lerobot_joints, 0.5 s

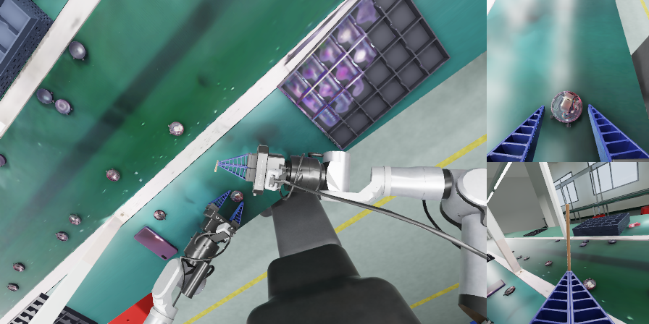R joints -35 -40 78 -100 111 26 72, 323 105 170, 49 87 4, 85 -46 -26, 2. L joints 10 74 -57 -116 1 -6 74, 126 158 12, 30 -71 -64, -92 -38 0, 61. Camera 536 -40 706, -39 16 -91, -38 -93 0
{"right_j1.pos": -34.8, "right_j2.pos": -39.8, "right_j3.pos": 78.0, "right_j4.pos": -99.9, "right_j5.pos": 111.1, "right_j6.pos": 26.3, "right_j7.pos": 72.2, "right_grip.pos": 2, "left_j1.pos": 9.8, "left_j2.pos": 73.7, "left_j3.pos": -57.0, "left_j4.pos": -115.9, "left_j5.pos": 0.7, "left_j6.pos": -5.7, "left_j7.pos": 74.0, "left_grip.pos": 59}

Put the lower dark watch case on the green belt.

{"right_j1.pos": -35.0, "right_j2.pos": -39.6, "right_j3.pos": 78.1, "right_j4.pos": -99.6, "right_j5.pos": 111.2, "right_j6.pos": 26.5, "right_j7.pos": 72.5, "right_grip.pos": 0, "left_j1.pos": 10.8, "left_j2.pos": 74.7, "left_j3.pos": -55.4, "left_j4.pos": -118.3, "left_j5.pos": 1.3, "left_j6.pos": -4.2, "left_j7.pos": 73.7, "left_grip.pos": 22}
